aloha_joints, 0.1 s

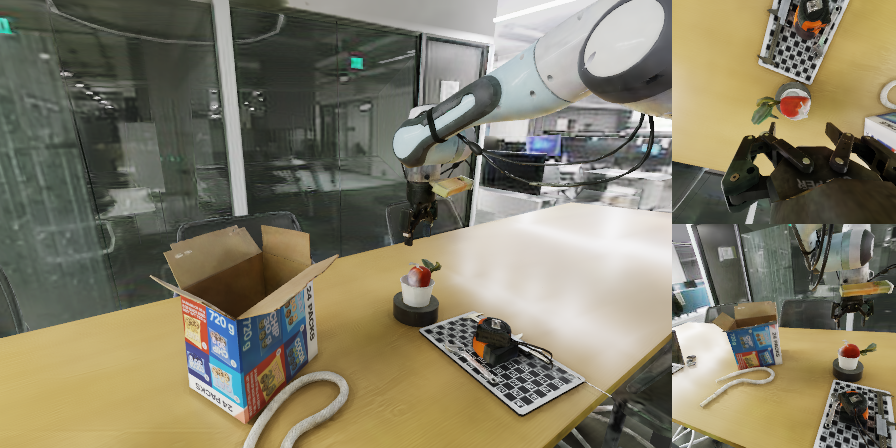R joints -19 41 16 -76 -13 117 -23, 735 -102 223, 2 -2 -100, -36 93 -2, 88. Camera 58 430 526, 88 -38 -29, -40 -92 -2
[-0.335, 0.715, 0.280, -1.325, -0.233, 2.048, -0.394, 1.00]

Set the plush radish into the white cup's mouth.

[-0.360, 0.628, 0.290, -1.431, -0.212, 2.044, -0.403, 1.00]
